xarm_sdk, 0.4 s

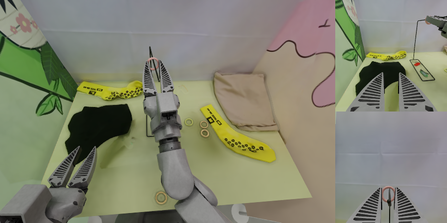R 647 38 286, 97 15 19, 15 -99 1, 32. L 420 244 151, 91 -5 -41, -5 -100 0, 37. Base. Head 0 54. Camera 289 33 586, 53 -8 -85, -6 -100 6
right.set_servo_cartesian([647.5, 37.6, 286.0, 2.8, -79.1, -174.0])
right.set_gripper_position(230)
left.set_servo_cartesian([419.6, 243.8, 150.7, 179.9, -65.8, -2.9])
left.set_gripper_position(262)
base.move(0.0, 0.0, 0.0)
head.move(0.0, 53.7)

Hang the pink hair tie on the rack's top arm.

right.set_servo_cartesian([648.5, 36.5, 286.8, 0.8, -79.1, -172.0])
right.set_gripper_position(165)
left.set_servo_cartesian([419.5, 243.7, 150.8, 179.8, -65.8, -2.8])
left.set_gripper_position(267)
base.move(-0.1, -0.2, 0.0)
head.move(0.0, 53.6)
